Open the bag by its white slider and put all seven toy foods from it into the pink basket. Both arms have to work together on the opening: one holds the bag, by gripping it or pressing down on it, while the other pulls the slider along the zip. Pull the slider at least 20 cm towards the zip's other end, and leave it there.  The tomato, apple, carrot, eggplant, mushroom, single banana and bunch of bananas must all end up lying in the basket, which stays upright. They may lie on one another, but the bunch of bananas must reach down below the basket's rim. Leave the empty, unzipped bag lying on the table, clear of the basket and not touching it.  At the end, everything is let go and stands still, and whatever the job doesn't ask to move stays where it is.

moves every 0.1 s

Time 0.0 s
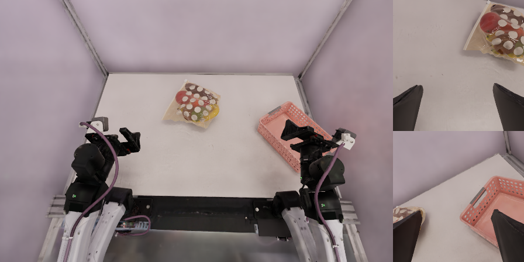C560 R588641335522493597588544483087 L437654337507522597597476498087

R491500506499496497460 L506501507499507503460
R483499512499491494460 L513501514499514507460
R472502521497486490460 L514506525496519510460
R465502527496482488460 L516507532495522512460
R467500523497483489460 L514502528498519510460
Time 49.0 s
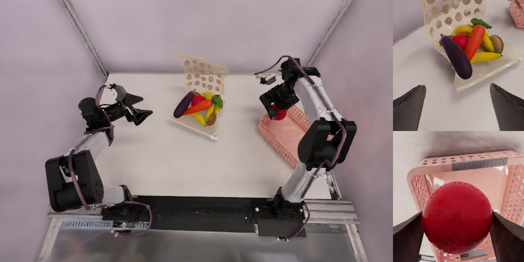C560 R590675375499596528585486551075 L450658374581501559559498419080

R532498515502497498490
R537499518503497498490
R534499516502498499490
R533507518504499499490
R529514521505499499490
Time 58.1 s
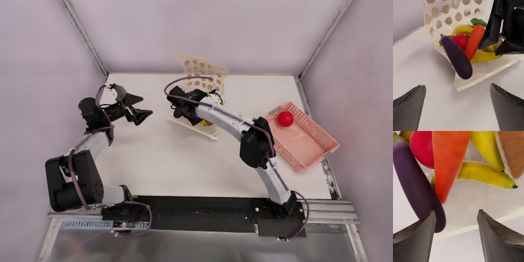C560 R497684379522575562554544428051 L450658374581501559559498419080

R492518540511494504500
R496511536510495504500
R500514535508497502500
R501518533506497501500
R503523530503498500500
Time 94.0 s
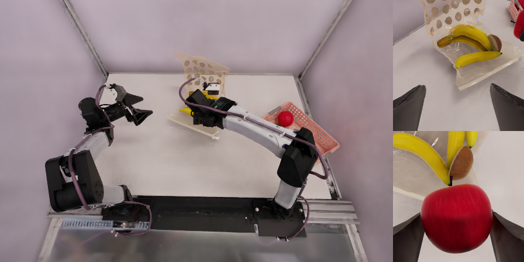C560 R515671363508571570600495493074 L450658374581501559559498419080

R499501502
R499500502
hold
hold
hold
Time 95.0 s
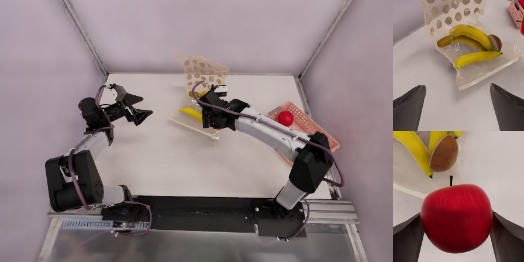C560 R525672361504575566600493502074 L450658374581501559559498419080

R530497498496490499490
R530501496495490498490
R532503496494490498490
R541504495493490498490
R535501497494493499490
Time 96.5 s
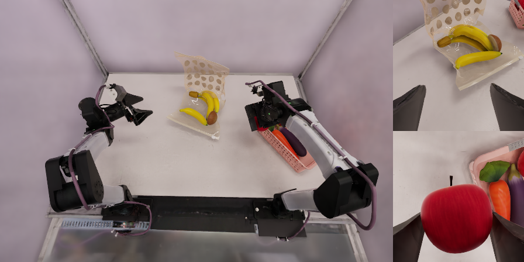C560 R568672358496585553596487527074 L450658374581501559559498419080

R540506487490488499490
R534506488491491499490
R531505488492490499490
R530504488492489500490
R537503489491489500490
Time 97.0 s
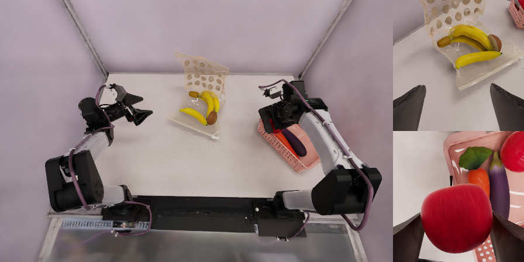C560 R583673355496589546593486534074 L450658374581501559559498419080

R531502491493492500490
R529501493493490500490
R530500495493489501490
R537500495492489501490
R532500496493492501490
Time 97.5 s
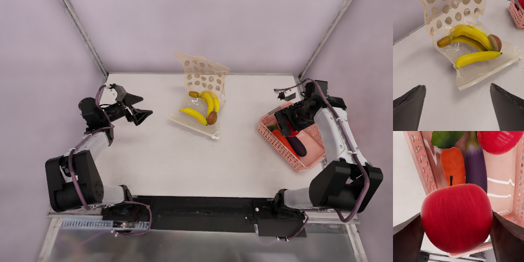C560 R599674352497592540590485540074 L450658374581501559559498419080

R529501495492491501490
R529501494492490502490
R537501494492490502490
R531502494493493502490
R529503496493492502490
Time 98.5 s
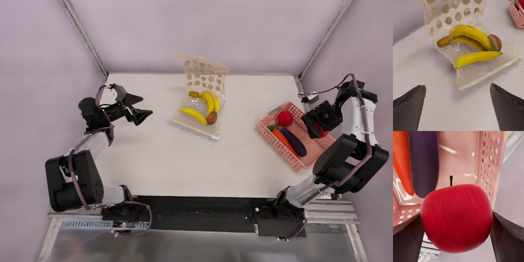C560 R626676351499596529583485553074 L450658374581501559559498419080

R529527504499498502490
R525538505
R516547504500501503490
R506549503500501504490
R499546499498501506490
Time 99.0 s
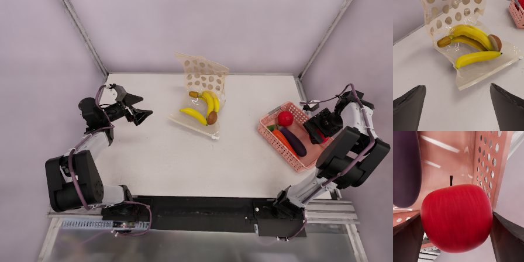C560 R633689351500596527583485553074 L450658374581501559559498419080

R496542495497501507490
R496531495498501506490
R496522496498501506490
R497512499499501505490
R498509500500501505490
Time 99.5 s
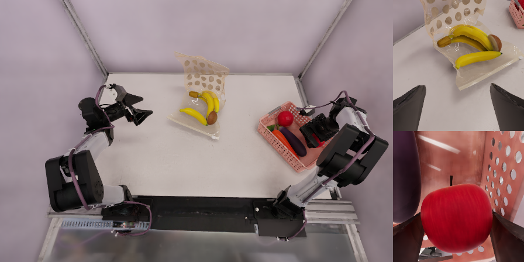C560 R633696350499597526584487553074 L450658374581501559559498419080

R495509496498501506514
R493510493497501507510
R490496489495501508510
R487481486493502508500
R483460488494504508500
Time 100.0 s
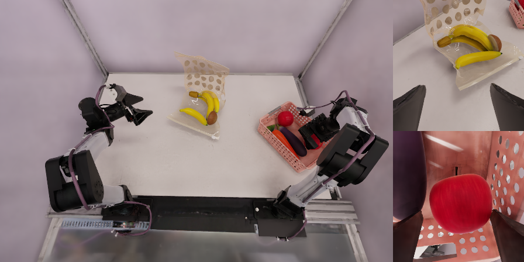C560 R632695349496597523584490553084 L450658374581501559559498419080

R482440494497506506500
R471443498501510504473
R458453498502513504473
R451467498502514504480
R450480498501515504500
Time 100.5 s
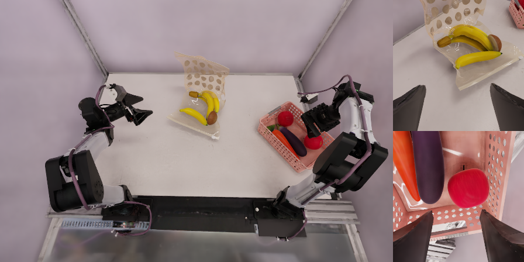C560 R623677352498596529588488547057 L450658374581501559559498419080

R452490496500517504500
R452497493500517504500
R451498494500517503500
R453496497502517502500
R454496499503517502500
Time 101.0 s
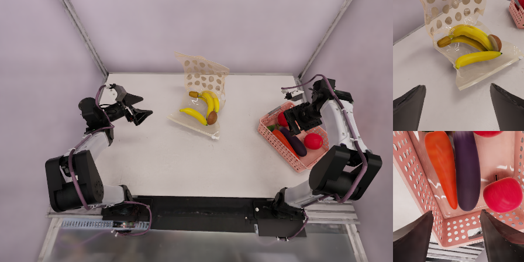C560 R605676351498595530592490537057 L450658374581501559559498419080

R470497499502515501500
R470497499502515501500
R468497500502515501500
R460497500502515501500
R468497499502512501500
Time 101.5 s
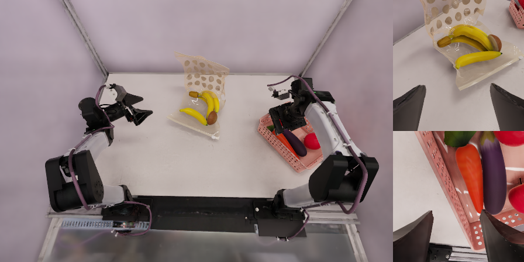C560 R588675352500595533596491527057 L450658374581501559559498419080

R470497499502513501500
R469497499503514501500
R461497500503515500500
R469497500503512501500
R470497500503513501500
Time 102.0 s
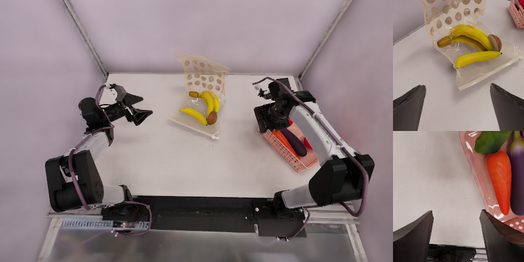C560 R575675352501594534598491520057 L450658374581501559559498419080

R470496502503514500500
R461496503503515500500
R469496504503511500500
R470495506503513500500
R470495506503514500500
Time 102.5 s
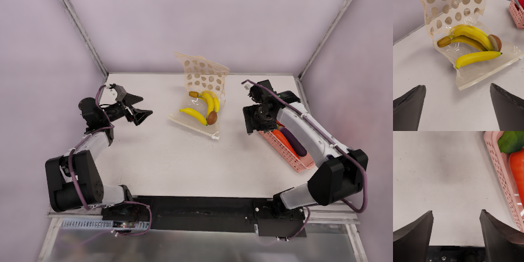C560 R562675351504593536599492510057 L450658374581501559559498419080

R461493507504515499500
R454495505503514500500
R457496504502515499500
R460496505502517499500
R461497507503518499500
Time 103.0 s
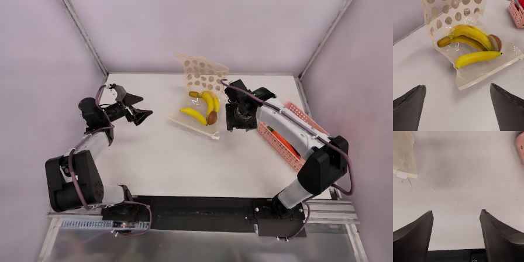C560 R542674353505592539600494500057 L450658374581501559559498419080

R461497509503519499500
R463498510504519499500
R465500515505522499500
R467502518506525499500
R479502516505522498500
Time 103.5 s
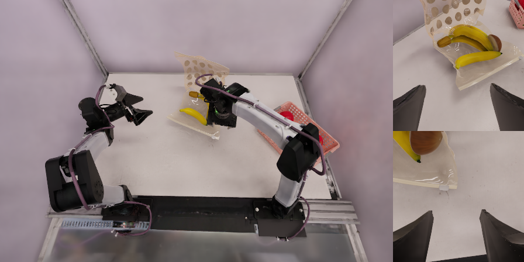C560 R525675358510590542598498482057 L450658374581501559559498419080

R485504519505522498500
R492504518504522497500
R493503519504521497500
R494504517504517497500
R497504512503513496500
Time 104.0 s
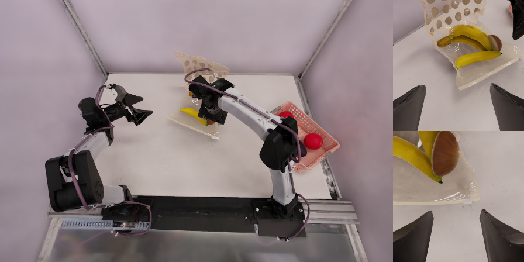C560 R518677366517589543593500463057 L450658374581501559559498419080

R498502509503510496500
R498500509503509497500
R499501507502507496500
R500501507502507496500
R500502506502506496500
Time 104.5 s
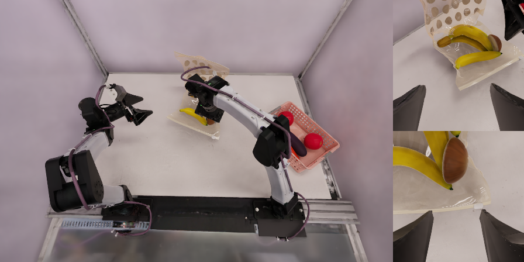C560 R515677369518588544590503456057 L450658374581501559559498419080

R500502506501506496500
R501502504501505496500
R503501503501504495500
R506501500501504495500
R506500499501503495500
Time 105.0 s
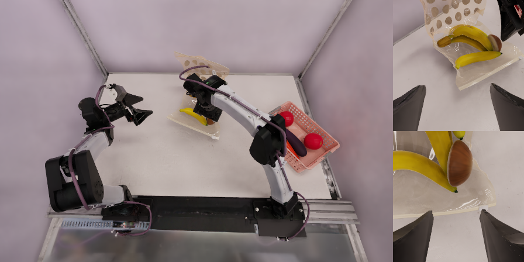C560 R514678371519588544589503454057 L450658374581501559559498419080

R505500499501503495500
R505500499501502495500
R505500500500502496500
R504501500500502497500
R503500500
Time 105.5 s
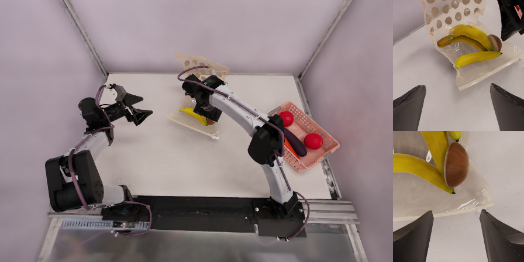C560 R515678371523587544588500452057 L450658374581501559559498419080

R503500500
hold
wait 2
R499506508501500501500
R499513514502501502500
R501524523502503502500
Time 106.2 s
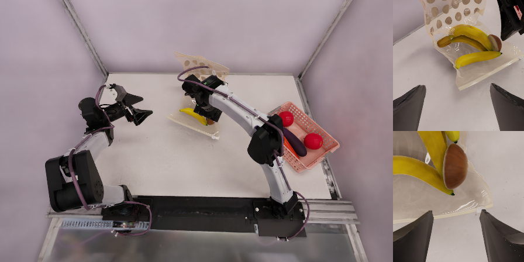C560 R515678371524586544588501452057 L450658374581501559559498419080

R504535529502504502500
R509541530500504501500
R512542527500503500500
R511537520500501500500
R510534514499500500500
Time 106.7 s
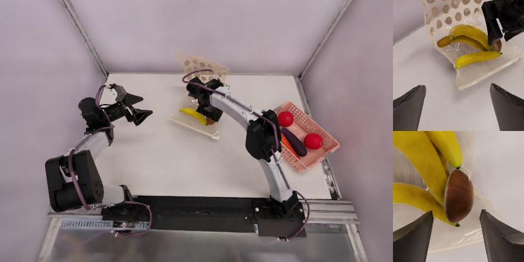C560 R518691379527586543584501446057 L450658374581501559559498419080

R507524510
R504516508
R504511504499498500460
R504509500498498499460
R506499496496498498460
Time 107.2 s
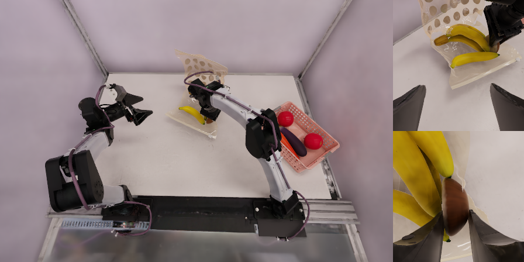C560 R519694381527586543584501446027 L450658374581501559559498419080

R507488493495498498474
R506474489495496498474
R503461487496493498474
R502461480495485498490
R501463473494478498490
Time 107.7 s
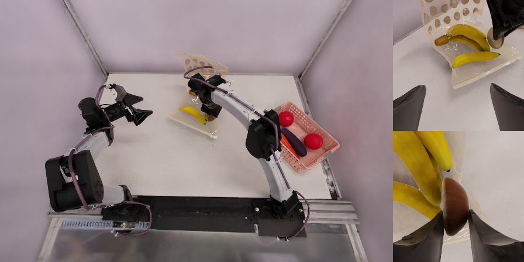C560 R520686379527586542587497450027 L450658374581501559559498419080

R502467464493474498490
R501467460493473500490
R500471462494476500490
R499479473495481501490
R500480470495482501490
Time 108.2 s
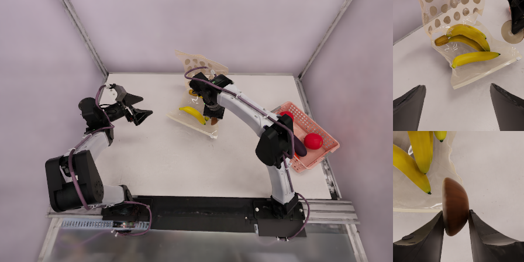C560 R521676369520588543596492472027 L450658374581501559559498419080

R502479463494480500490
R502481467495484501490
R499482477497488503490
R499488487498492503490
R500497491497495502490
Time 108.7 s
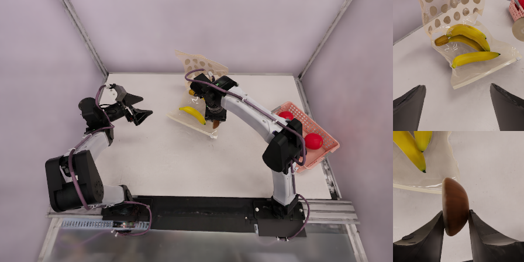C560 R522672363516589543598490484027 L450658374581501559559498419080

R500499492497496502490
R500499492497496502490
R500498493498497502490
R499495496500498502490
R499494499
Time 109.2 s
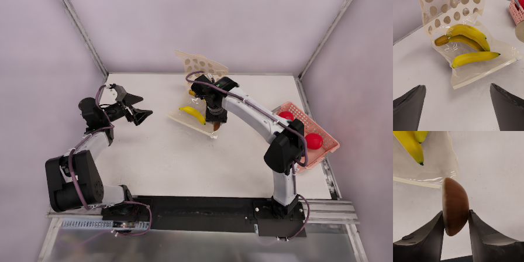C560 R522672360514590541599491488027 L450658374581501559559498419080

R499496501
hold
R499502502
R499502502
R499502501
R499502502
R499502502
R499502501
R499501501
R499501501
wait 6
R510501504500494500490
R521502507500489500490
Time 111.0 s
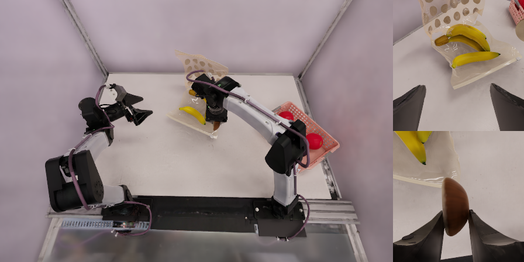C560 R522672360513590541599491490027 L450658374581501559559498419080

R536501507499486499490
R545493508499485501490
R547486509501485503490
R545487507501485503490
R543492505500484502490
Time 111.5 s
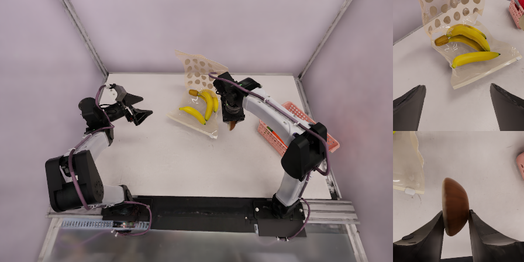C560 R540673362510591540599488503027 L450658374581501559559498419080

R543495504499484501490
R529496503499487502490
R530495503499488502490
R531494503500487502490
R540495502499486502490
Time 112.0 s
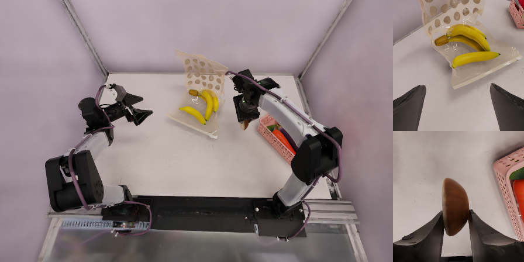C560 R554674363507593537598487515027 L450658374581501559559498419080

R547495503499487501490
R546494504500486502490
R543496503500485502490
R542497502500484502490
R542496502500484502490
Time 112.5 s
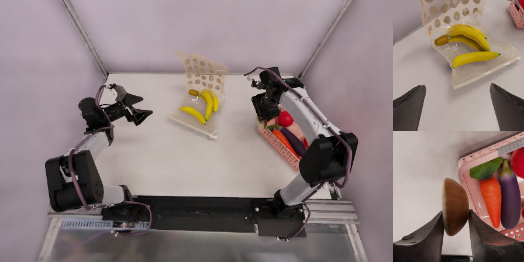C560 R574674365505594535596486525027 L450658374581501559559498419080

R542496503500484502490
R542496503500484502490
R542496503500484502490
R541496502499484502490
R541497503499484502490
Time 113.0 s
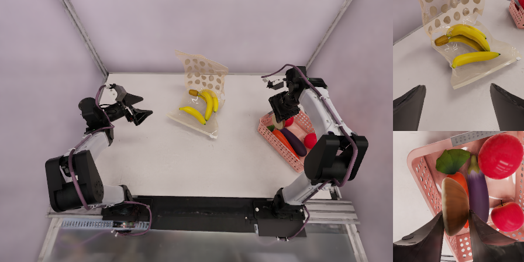C560 R592674365502594533592486536027 L450658374581501559559498419080

R540497504499484502490
R540498506498484502490
R540500507499485502490
R540502509500485502490
R540503509500486502490
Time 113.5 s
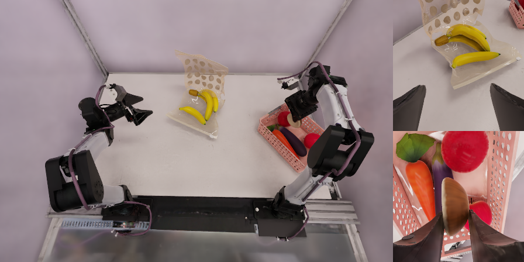C560 R610676368500595531587485547027 L450658374581501559559498419080

R527502508501488502490
R523510509502491502490
R519519509503494502490
R521525512505497503490
R518537508504499503490
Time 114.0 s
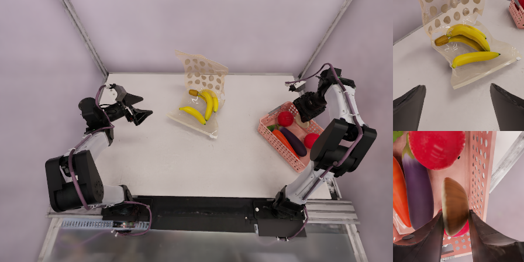C560 R621681370501595531584483551027 L450658374581501559559498419080

R511545505502500504490
R504541505502499504490
R499537503501499505490
R497535498500499505490
R497524498500499505490
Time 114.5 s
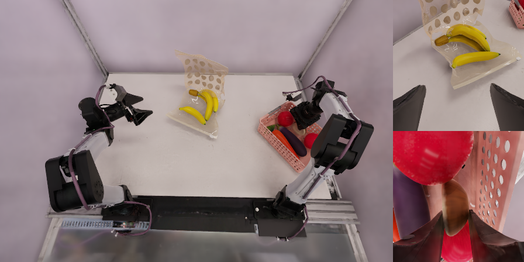C560 R622694369500596529585485551027 L450658374581501559559498419080

R497516499501499505490
R499507503502499505490
R499506502502499504490
R498506500501499505520
R497507497500499505520
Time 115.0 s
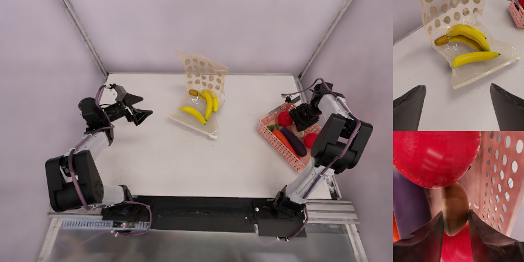C560 R622697368500596528585486551036 L450658374581501559559498419080

R494493494498499506519
R491480489496500507500
R487458490497501507500
R483438495500501506500
R471441498503501505506
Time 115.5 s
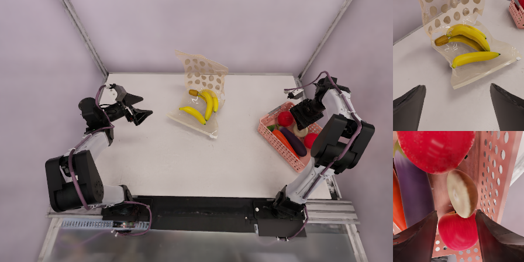C560 R621688368499597526585488551047 L450658374581501559559498419080

R458451495505501506506
R449464492504501506505
R447476491503501507500
R448486488502502507500
R448494486501502507500
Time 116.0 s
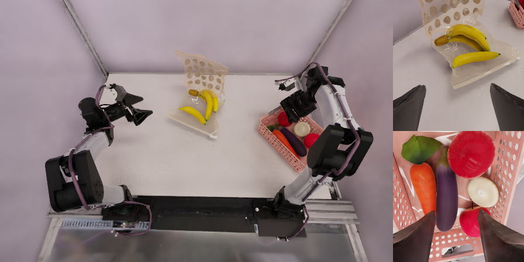C560 R604677367496595531584487552052 L450658374581501559559498419080

R462496487501503506500
R464494490502503505500
R464493492503503505500
R457493491503503504500
R463493494503502504500
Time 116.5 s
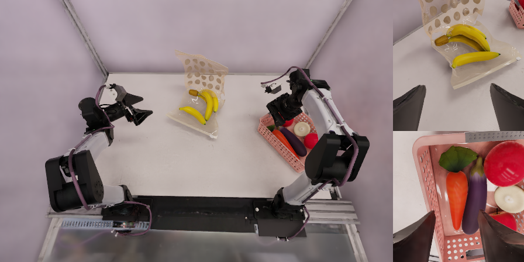C560 R589677364493595530584490553052 L450658374581501559559498419080

R463492494503502504500
R464493494504503504500
R458494492503503504500
R465494493503502504500
R465493494503502505500
